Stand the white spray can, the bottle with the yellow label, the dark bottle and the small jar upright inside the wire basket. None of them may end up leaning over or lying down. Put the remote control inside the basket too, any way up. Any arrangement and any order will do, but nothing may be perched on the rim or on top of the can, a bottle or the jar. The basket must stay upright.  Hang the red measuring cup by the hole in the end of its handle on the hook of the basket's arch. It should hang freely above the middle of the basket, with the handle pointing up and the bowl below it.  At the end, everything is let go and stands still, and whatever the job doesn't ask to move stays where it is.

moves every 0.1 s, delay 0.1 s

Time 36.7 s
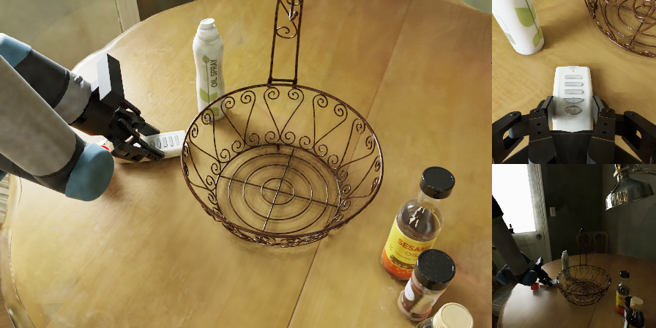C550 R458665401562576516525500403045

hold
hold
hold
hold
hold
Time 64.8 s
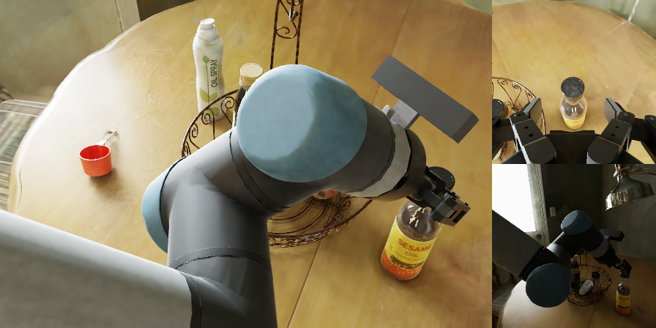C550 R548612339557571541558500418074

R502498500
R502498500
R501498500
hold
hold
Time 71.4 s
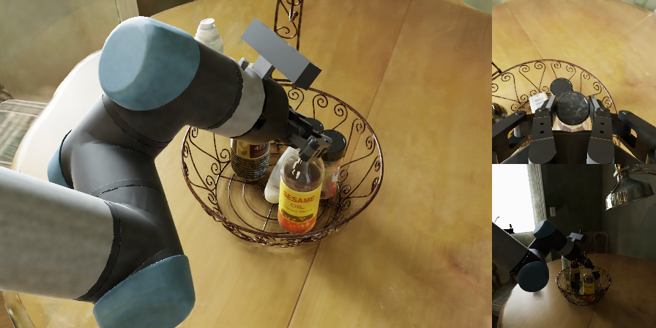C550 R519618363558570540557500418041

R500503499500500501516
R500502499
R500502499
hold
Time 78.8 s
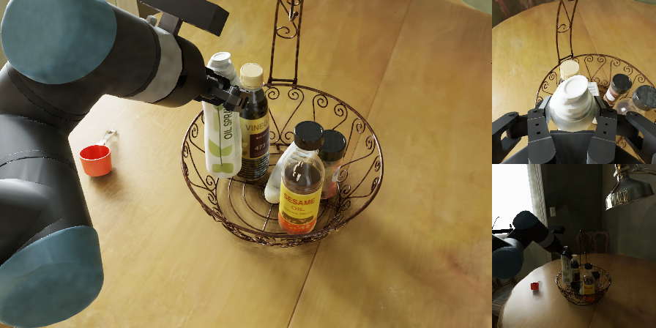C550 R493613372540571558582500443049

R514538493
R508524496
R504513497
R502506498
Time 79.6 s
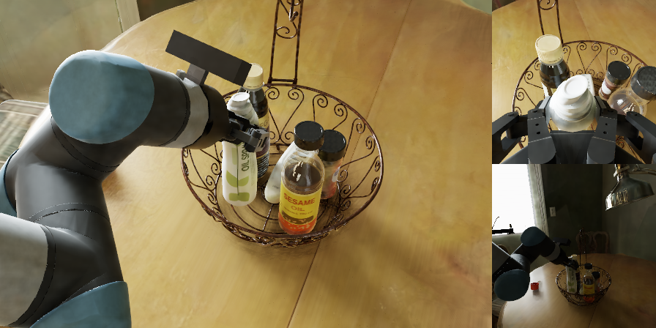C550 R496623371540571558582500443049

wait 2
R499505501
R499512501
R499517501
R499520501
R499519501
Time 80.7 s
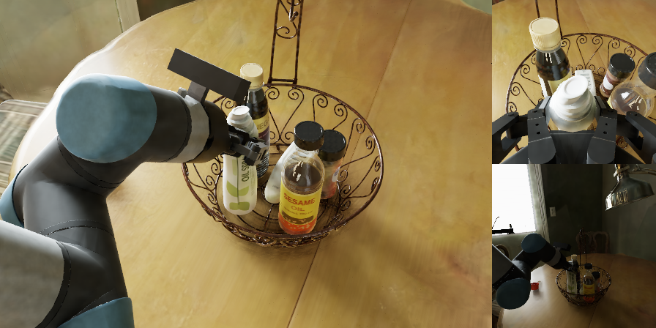C550 R496629370541570558582500443051

R499503502500500500524
R499502501500500500519
R499502501
hold
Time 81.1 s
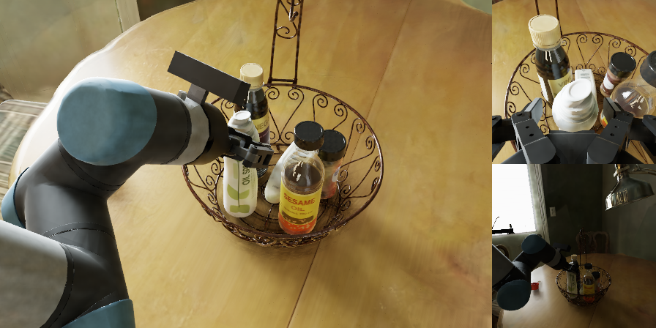C550 R496629371541570558582500443072

hold
hold
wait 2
R496492495499500501500
R492485490498500501500
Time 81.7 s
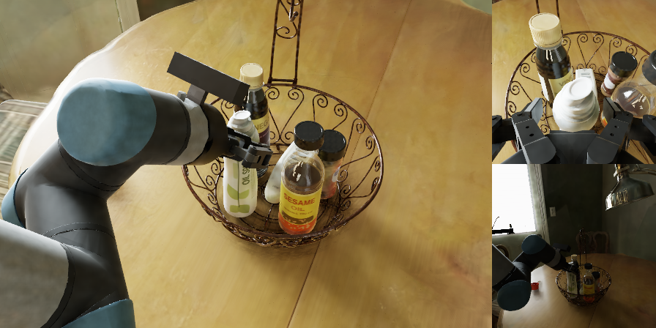C550 R496630371540571558582500443072

R481479483493501505500
R472476477489501507500
R461480477482500512500
R452486479477499516500
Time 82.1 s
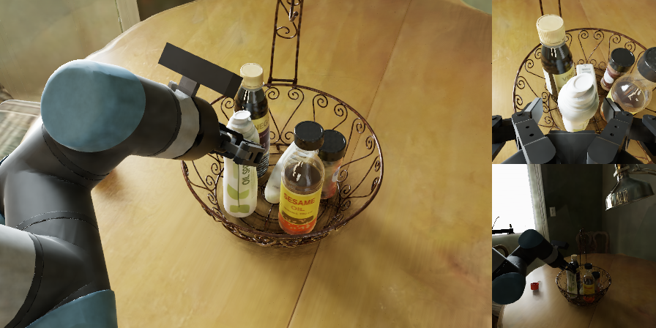C550 R491625367537576553582500442072

R444495490470496521500
R438503500465494524500
R431515517458489527505
R426523532452484530505
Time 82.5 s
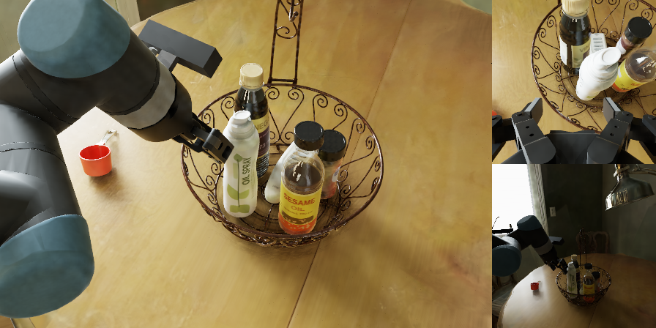C550 R476627365517595528585500447072

R425531546447480530507
R425537556444477529507
R428541563442475526500
R431543568441474523500
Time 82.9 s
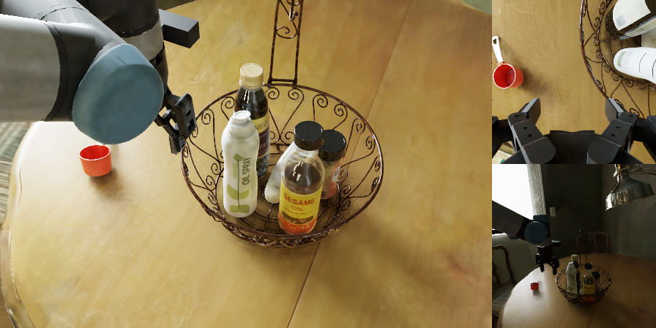C550 R457636377493598483593500463079

R434545569442474519500
R437546569442474516500
R445543559449477512500
R452540549455480509500
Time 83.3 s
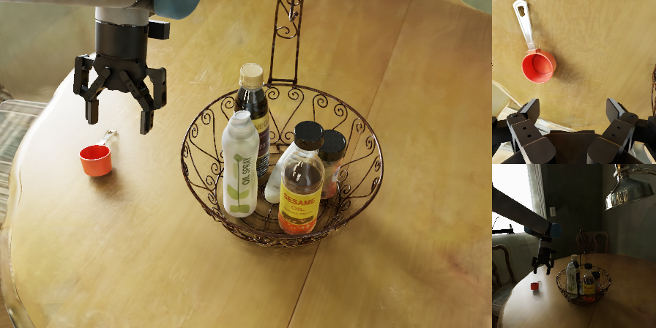C550 R444645391489580442598500481079

R464533531467485505500
R475527517477489503500
R485519507486493502500
R492512503492496501500
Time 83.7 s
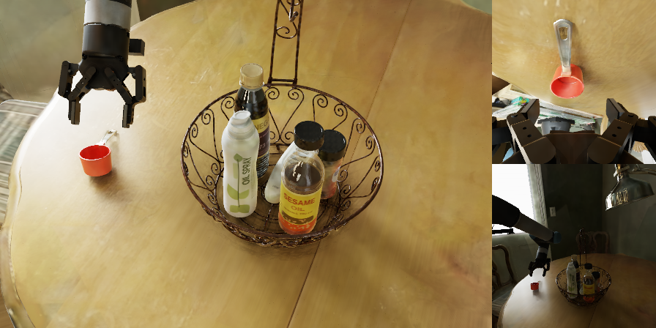C550 R435653398495561421600500493079

R496506501496498500500
R498503501
hold
hold
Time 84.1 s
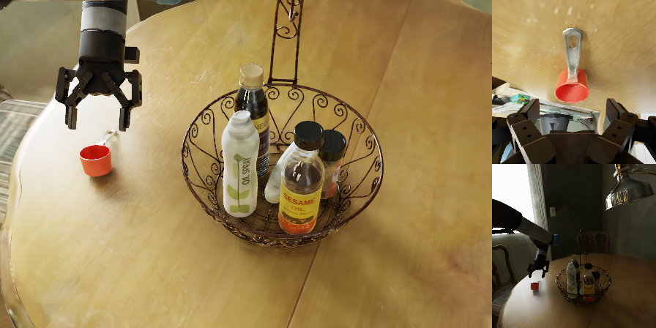C550 R434655398496559419600500495079

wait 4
R500505492
R499511484500501500500
R498518475
R497522468
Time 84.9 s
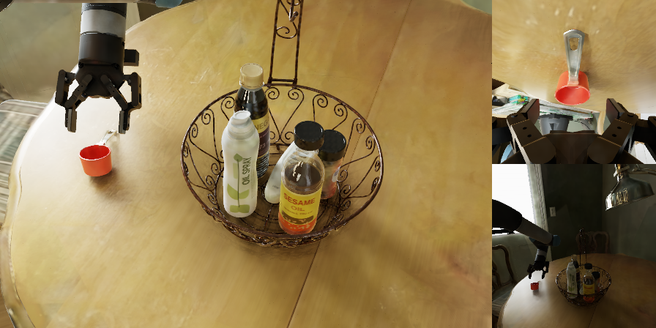C550 R433657396496558419600500495079

R498521469
R498518472
R499513478
R500509483
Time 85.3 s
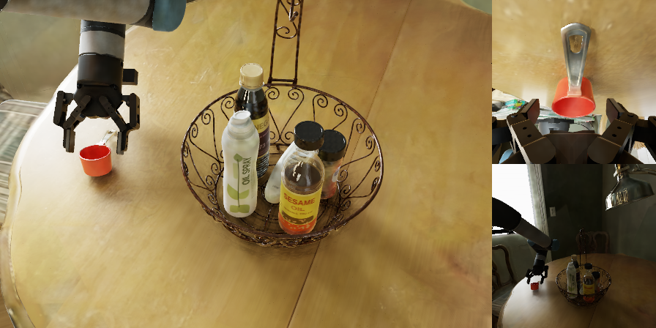C550 R433663389496558419600500495079

R501505488501501500460
R501502492501501500460
R501500495501501500460
R501499497
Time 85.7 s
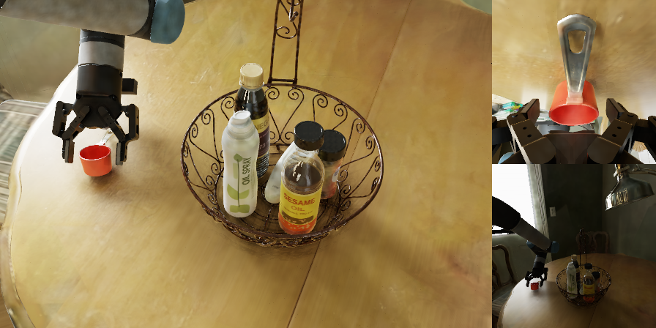C550 R433664387496558419600500494058

R501498498500501501460
R501498499500501501460
R501498499500500501460
R501499500500500500460
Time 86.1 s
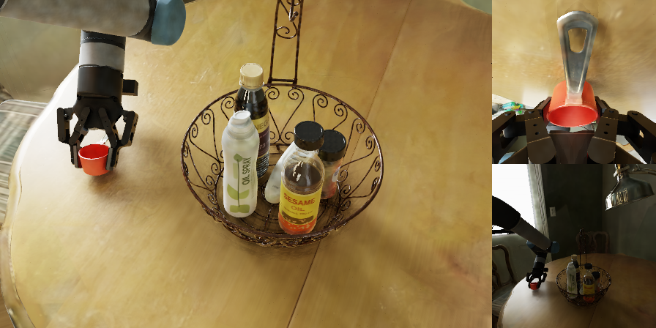C550 R433664386495559419600500494046

R500499500500500500460
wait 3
R501490500
R502479499501500500490
R511460494506500499490
R520444490511499499490
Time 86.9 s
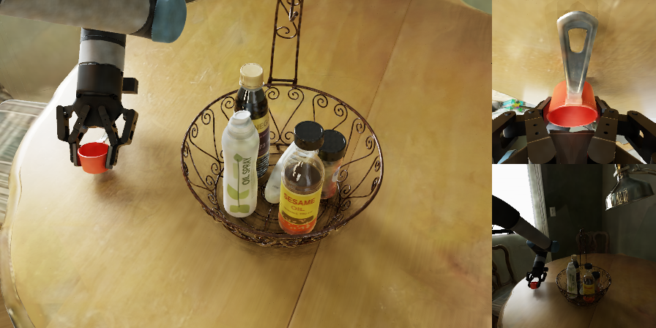C550 R434659386495560420600500493046

R536431481520499498490
R549423473527498497490
R560420467533498496490
R568420462537498496490
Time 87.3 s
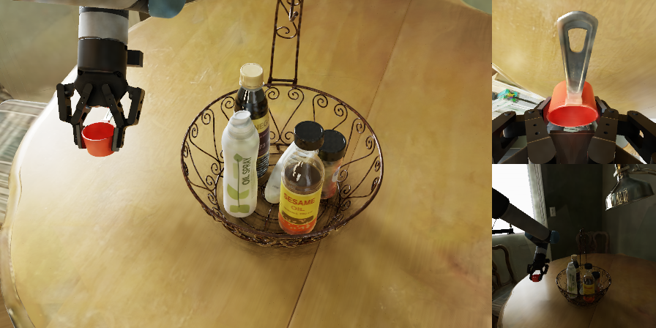C550 R442643382496572431600501494046

R574421460540498496490
R577423458541498496490
R580426458542498496490
R583428458542498496490
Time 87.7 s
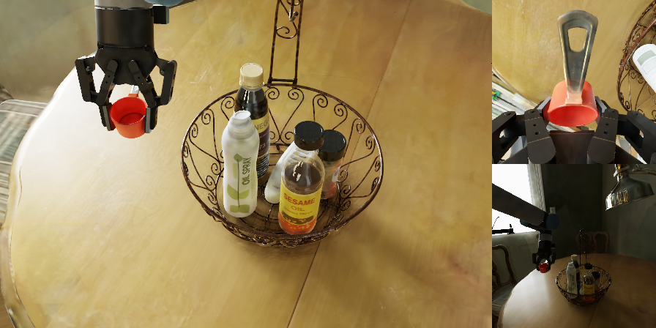C550 R463622372497593463600501496046

R587432459542498495490
R590435461542497495490
R594440464542497496490
R596445467541497496490
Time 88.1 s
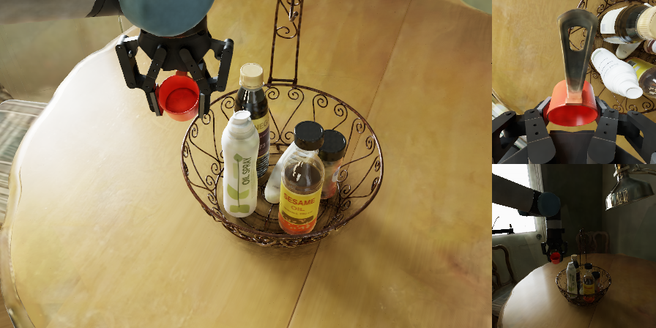C550 R485607364499600497600501497046

R589455474536498497490
R581464480531499497490
R563479488523499498490
R547491495517499498490
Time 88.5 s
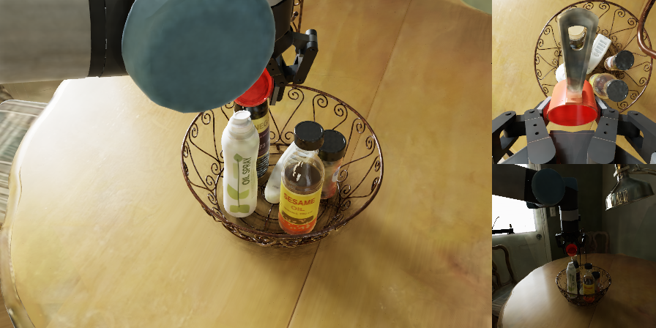C550 R503598359499597522600501499046

R530498498510499499490
R518502500506500499490
R510502501
R506502501
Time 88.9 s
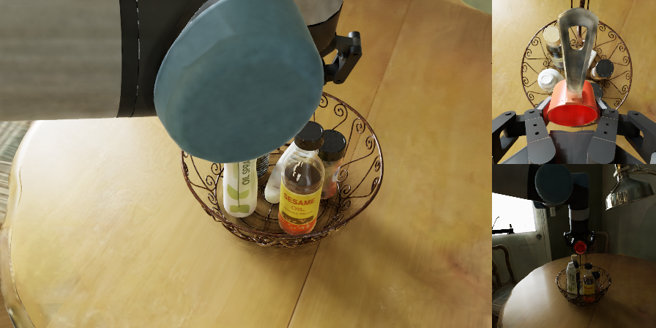C550 R509597359500595531600500499046

R503502501
R502502500
R501502500
R501502500
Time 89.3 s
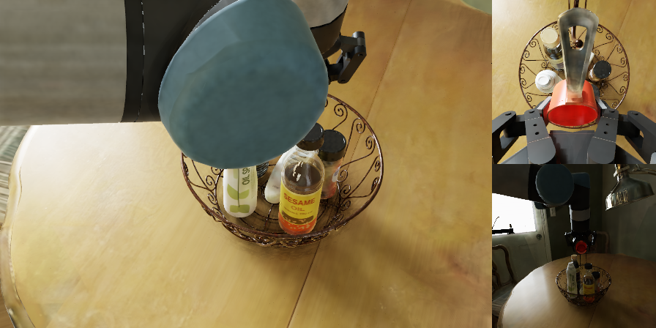C550 R510597359500595531600500499046

hold
hold
hold
hold
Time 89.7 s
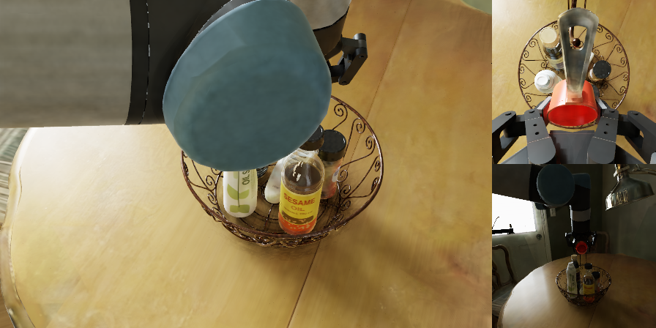C550 R510598359500595531600500499046

hold
R499501500
R499503501
R499506501500502500490
R499508502
R500510504
R500512505
R500514508502501499490
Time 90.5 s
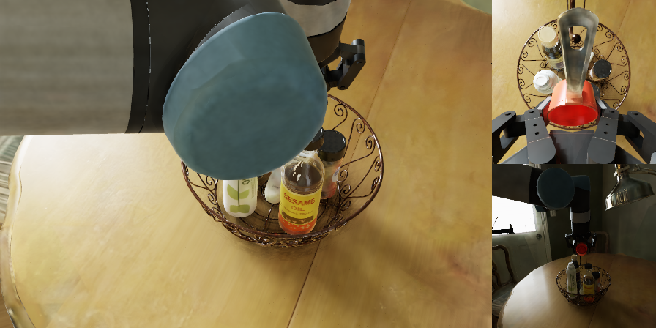C550 R510600359501595531600500497046

R499515511505501499490
R499516514509501499490
R498516517512500499490
R499515519516500499490
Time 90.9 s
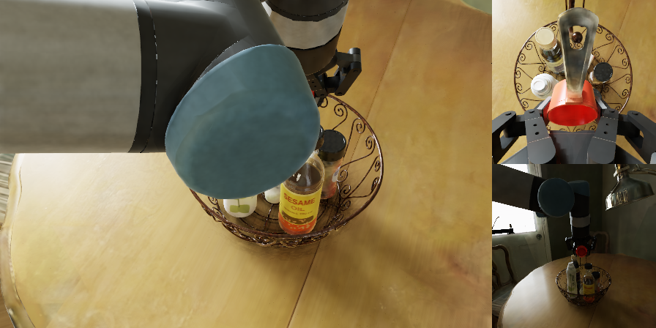C550 R510604363501593537600500497046

R500515521518500498490
R500513523520500498490
R501512524521500498490
R501510524521500498490
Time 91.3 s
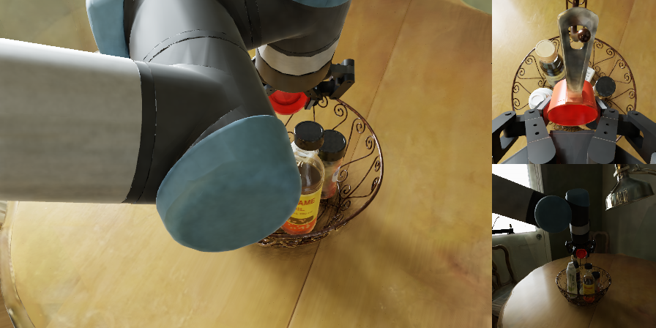C550 R510607367502587550600499497046

R501509524521500498490
R501507523520500498490
R501505522519500499490
R501504520517500499490
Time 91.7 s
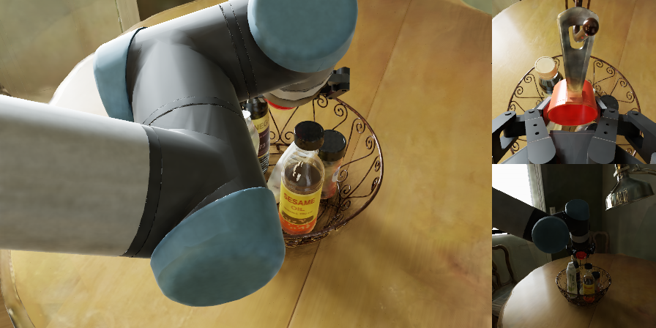C550 R510609374503576565600499497046

R501502519516500499490
R501502517514500499490
R502501515513500499490
R501501511509500499490
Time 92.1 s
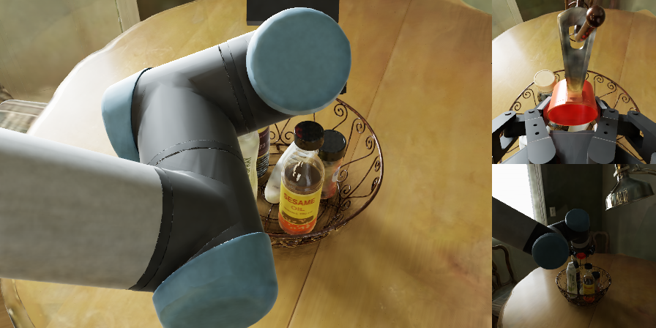C550 R510610377503568573600499497046

R501501507506500500490
R501500504503500500490
hold
hold
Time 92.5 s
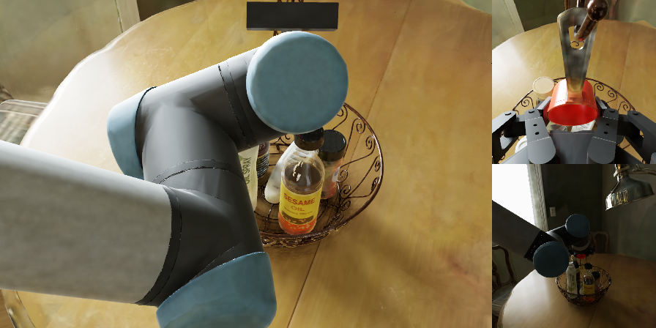C550 R510610379503564576600499497046

hold
hold
R500500500500501500530
R500501500500501500530
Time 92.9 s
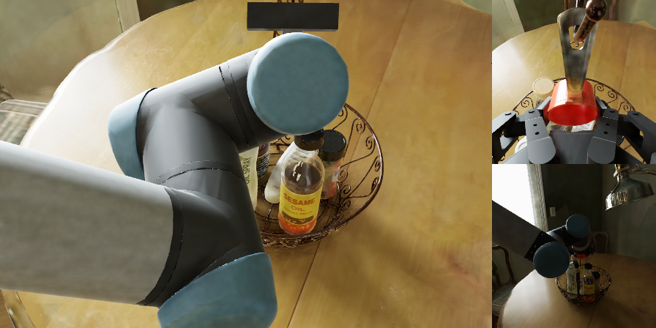C550 R510610379503564577600499497046

R500500500500500500530
R500500500500500500530
R499494493500500500524
R498488485500500500509
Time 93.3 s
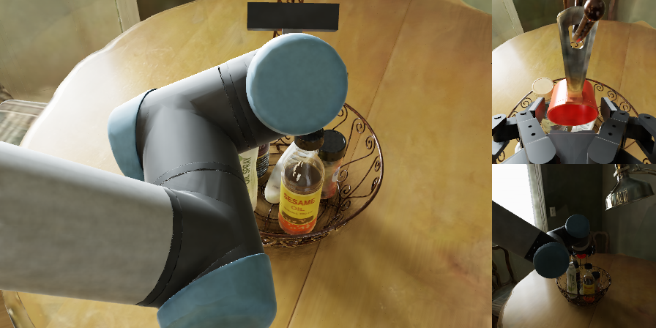C550 R510610379503564577600499496076

R497475473
R496465463
R496456456
R496451452
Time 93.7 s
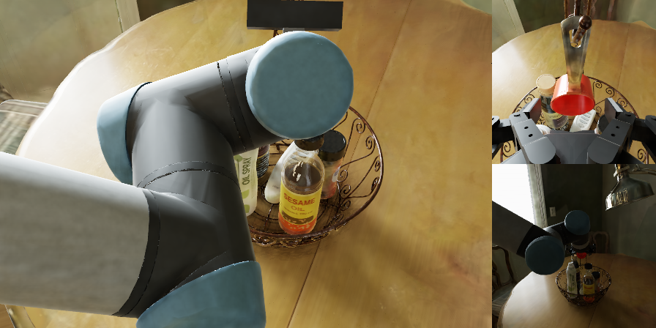C550 R510605372503564576600500496075

R496454456
R496458462
R497470474
R498479484
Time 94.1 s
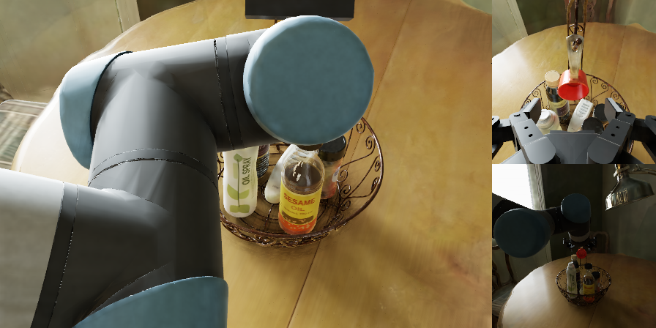C550 R509595362503564576600500496075

R499487491
R500492496
R500494498
R500495499
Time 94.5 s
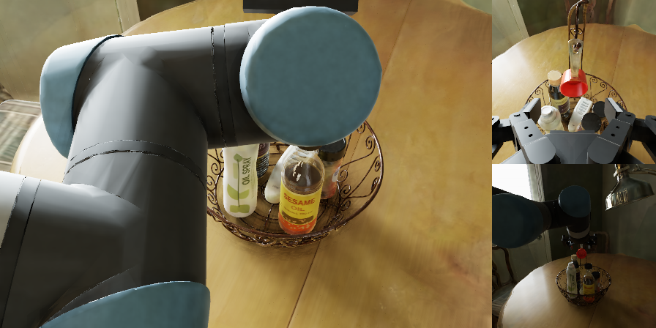C550 R509593360503564577600500496075

R500496499
R500497500
hold
hold
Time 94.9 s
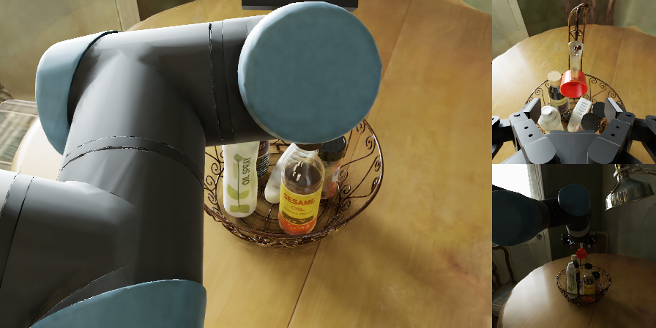C550 R509591360504564577600499496075

hold
hold
hold
hold
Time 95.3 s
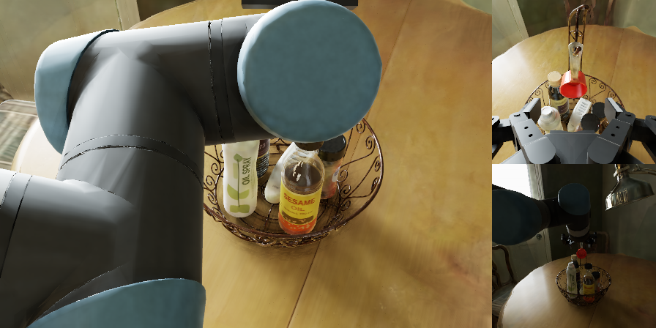C550 R509591360504564577600499496075

hold
hold
hold
hold
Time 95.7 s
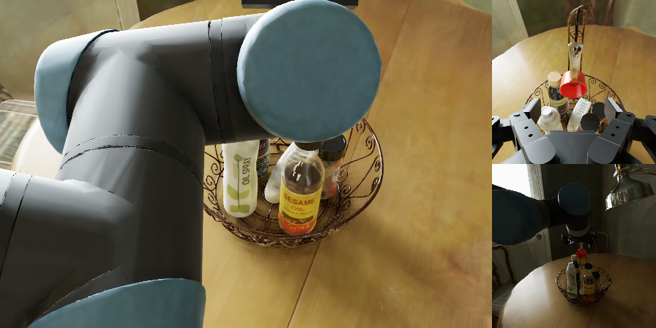C550 R509591360504564577600499496075

hold
hold
hold
hold
